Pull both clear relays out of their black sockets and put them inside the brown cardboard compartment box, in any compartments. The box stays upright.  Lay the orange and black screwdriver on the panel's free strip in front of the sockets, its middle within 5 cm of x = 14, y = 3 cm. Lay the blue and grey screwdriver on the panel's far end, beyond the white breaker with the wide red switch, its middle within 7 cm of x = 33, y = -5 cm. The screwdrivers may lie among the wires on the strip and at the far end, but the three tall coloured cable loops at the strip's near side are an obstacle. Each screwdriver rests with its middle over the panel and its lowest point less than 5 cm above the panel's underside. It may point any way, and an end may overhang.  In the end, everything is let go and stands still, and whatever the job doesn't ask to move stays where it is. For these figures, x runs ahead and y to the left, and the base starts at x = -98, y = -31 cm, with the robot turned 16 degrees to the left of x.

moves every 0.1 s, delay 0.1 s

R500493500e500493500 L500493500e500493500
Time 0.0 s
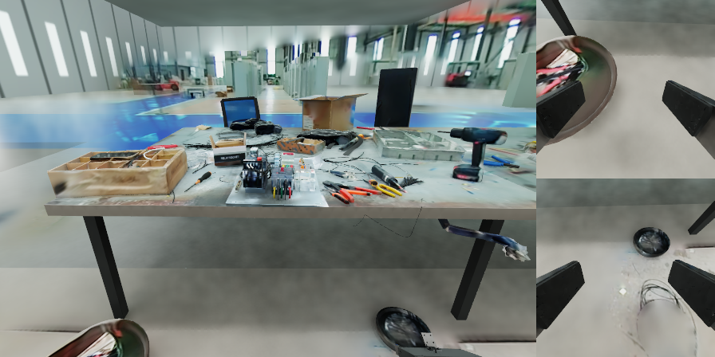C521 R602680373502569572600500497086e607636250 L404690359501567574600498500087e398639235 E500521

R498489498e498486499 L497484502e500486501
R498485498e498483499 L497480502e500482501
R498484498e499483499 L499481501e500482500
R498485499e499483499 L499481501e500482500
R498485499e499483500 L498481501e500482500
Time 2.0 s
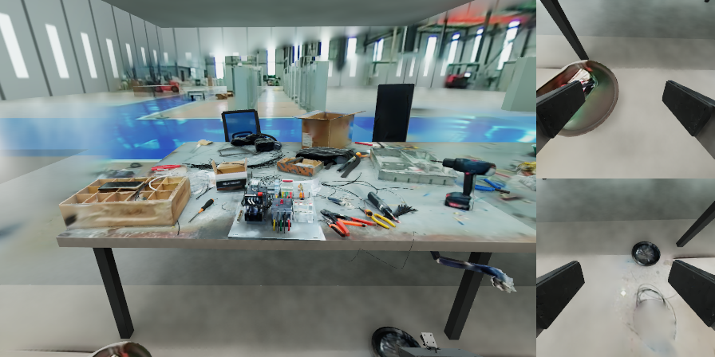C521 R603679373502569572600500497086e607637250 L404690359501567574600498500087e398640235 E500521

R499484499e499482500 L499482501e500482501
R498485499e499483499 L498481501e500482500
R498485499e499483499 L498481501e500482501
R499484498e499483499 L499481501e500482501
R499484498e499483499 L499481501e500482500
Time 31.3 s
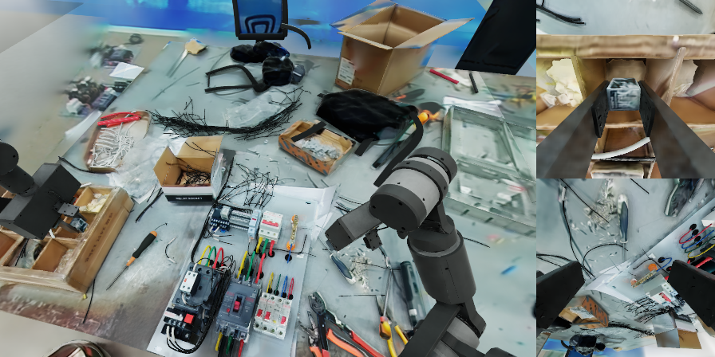C553 R546640314491598515414500450086e574615264 L372659329504600500487501401027e352594265 E500552

L500517499
L500514500
L500507500500500500514
L500501500500500500511
hold
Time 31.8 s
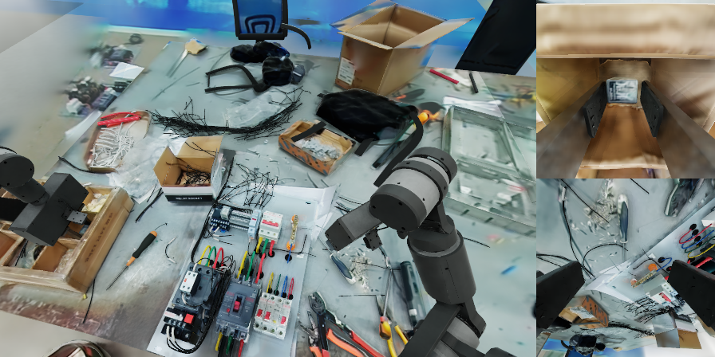C553 R546640314491598515414500450086e574615264 L372665329504600500487500401038e353597264 E500552

hold
hold
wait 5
L500487500
L500475500
L500466500
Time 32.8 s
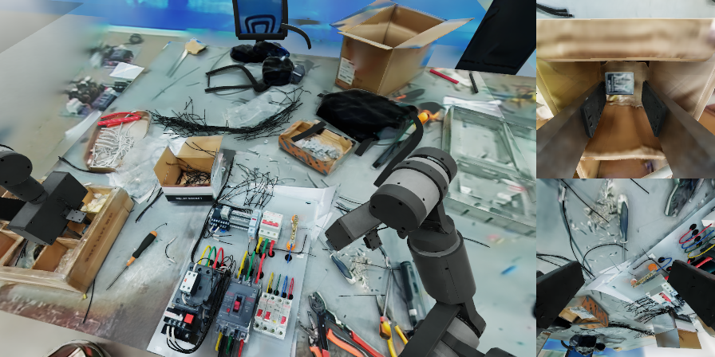C553 R546640314491598515414500450086e574615264 L372662329504600500486500401038e353596265 E500552

L500459500
L508460502
L515464503
L535480506500502500504
L554494509500503499500
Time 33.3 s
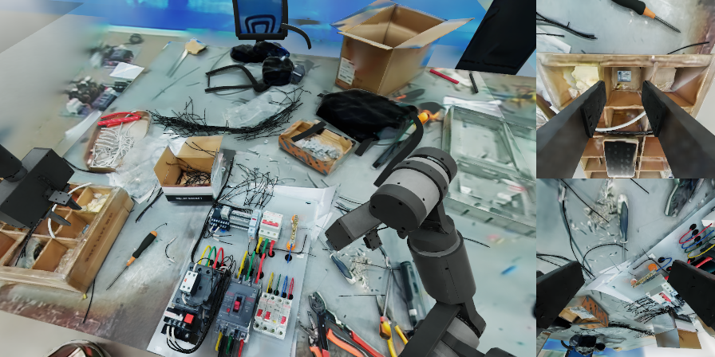C553 R546640314491598515414500450086e574615264 L380642330504600500486500401040e355590273 E500552

L561500508499504499505
L562501509499504499500
L563502510500503498505
L563502510500503499500
L563501509500503499505
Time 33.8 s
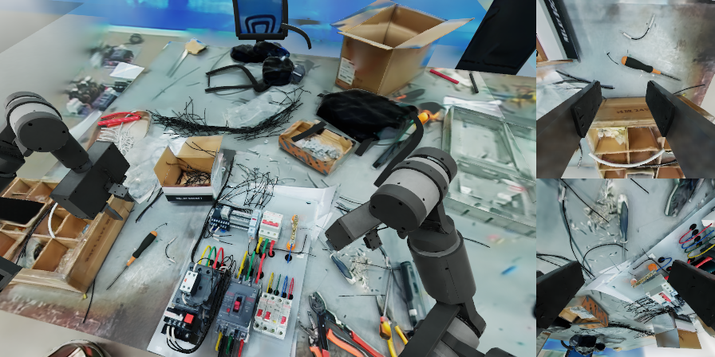C553 R546640314491598515414500450086e574615264 L410643334506600498481499402048e371593285 E500552

L563501509500503499505
L563502509500503499500
L562501509500503499500
L562502509500503499500
L562504509500503499500
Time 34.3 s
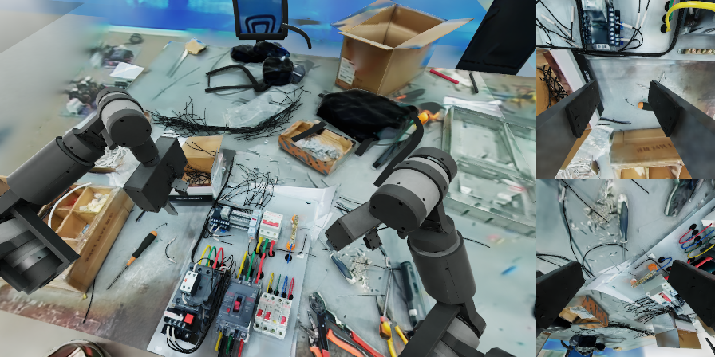C553 R546640314491598515414500450086e574615264 L447645340507600497475499403053e397591295 E500552

L553509507
L545513505500502499500
L531515503
L521515501
L510508500
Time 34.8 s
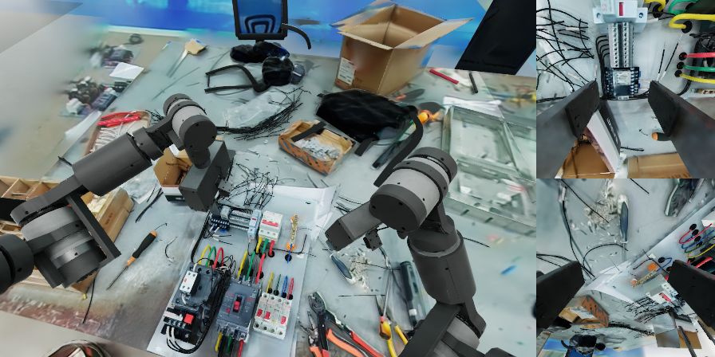C553 R546640314491598515414500450086e574615264 L468651343508600497473499404053e414587298 E500552

L502501500
hold
hold
L500509500
L499518500
L499519500
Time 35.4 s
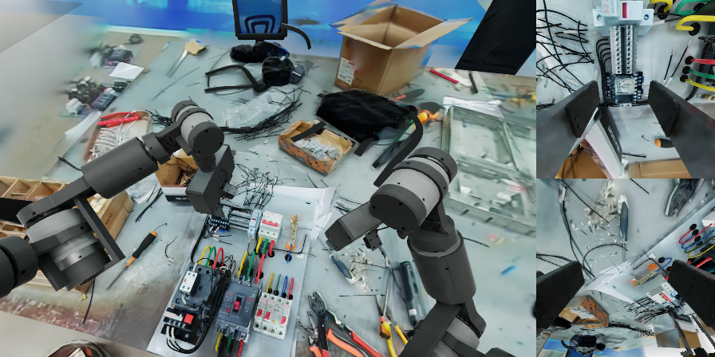C553 R546640314491598515414500450086e574615264 L469655343508600497473500404053e416588297 E500552

L500518500
L500517500
L500516500
L500508500501500499461
L500502499501500499461
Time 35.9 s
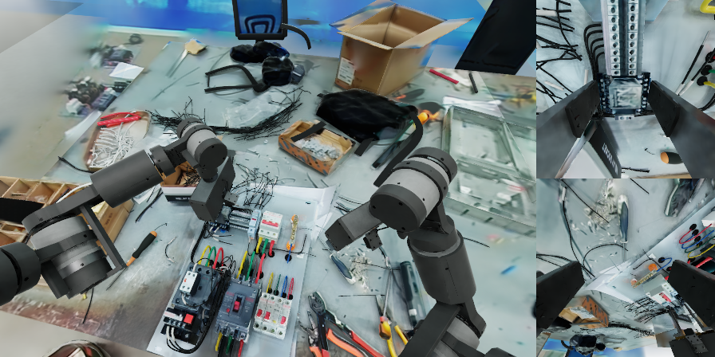C553 R546640314491598515414500450086e574615264 L469664343509600497473500404041e417591296 E500552

L499500500500500500484
L500500500500500500489
L500499500500500500488
L500499500500500500488
hold
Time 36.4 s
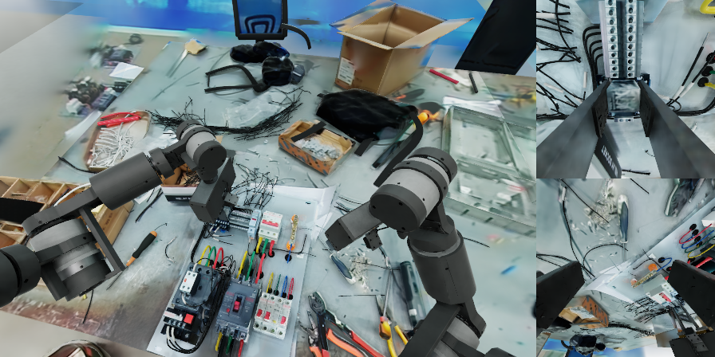C553 R546640314491598515414500450086e574615264 L469665343509600498472501404026e416592295 E500552

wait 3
L500492500
L500485500
L500475500
L500467500
L490463501
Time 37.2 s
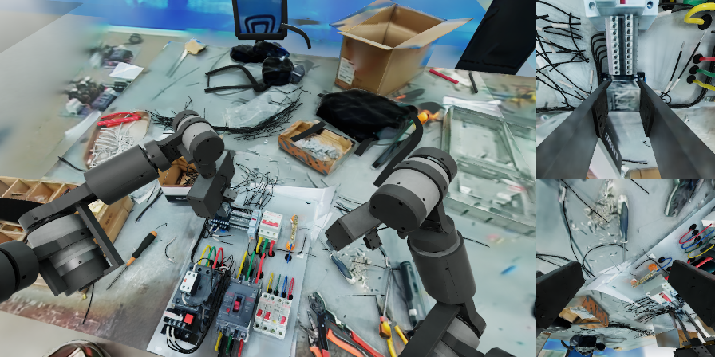C553 R546640314491598515414500450086e574615264 L469657342509600498472500404026e414590296 E500552

L479462502500499500490
L459477504500498500490
L442491505500497500490
L435498505499497501490
L435500505500497501490
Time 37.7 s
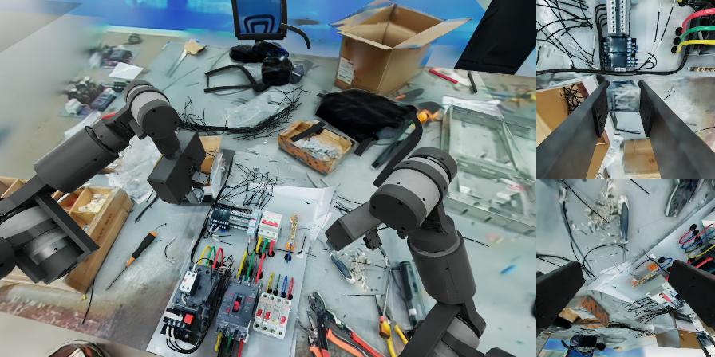C553 R546640314491598515414500450086e574615264 L449644344509600498475500403026e400588297 E500552

L434501505500497500490
L433501505499497500490
L434501505500496501490
L435501504500497501490
L434500504500497500490
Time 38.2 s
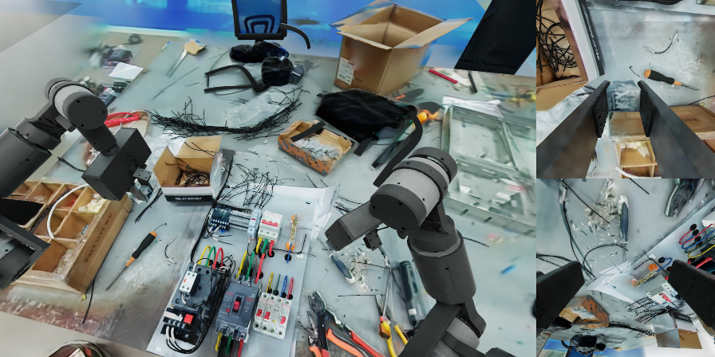C553 R546640314491598515414500450086e574615264 L413645347508600498480500402027e378588292 E500552

L434500505500497500490
L438500505500497500490
L442500504500497500490
L457499503
L471499502500498500490
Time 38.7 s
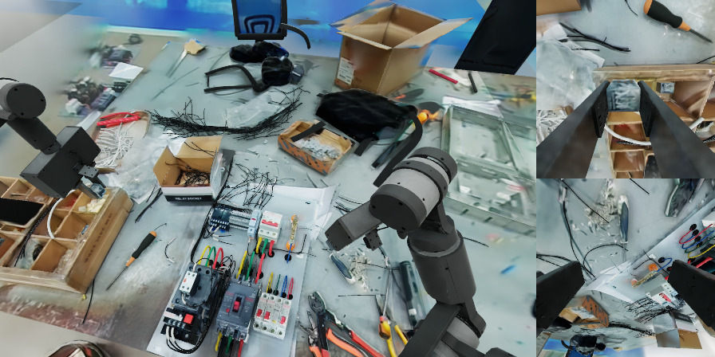C553 R546640314491598515414500450086e574615264 L378645349508600498485499401027e364583286 E500552

L486499501
L497499500
hold
hold
L500512498
L500525497
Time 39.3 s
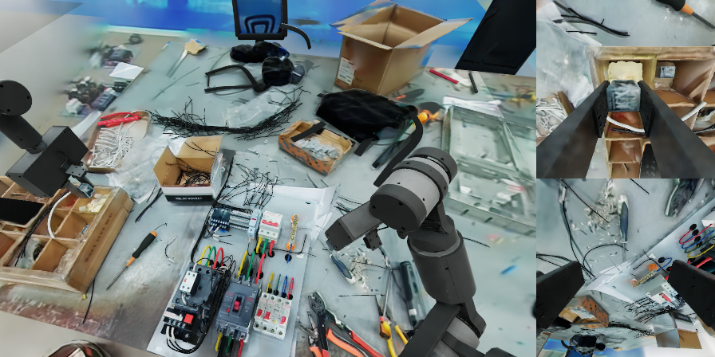C553 R546640314491598515414500450086e574615264 L375647350509600499486500401027e362583285 E500552

L499529497
L500528499
L500522500
L500516500
L500508500500500500514
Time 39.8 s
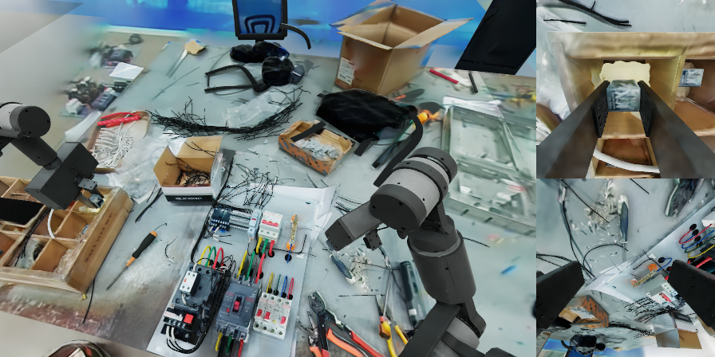C553 R546640314491598515414500450086e574615264 L374659349508600499486500401027e363587283 E500552

L500501499499500500511
hold
hold
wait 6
L500487500
L500475500
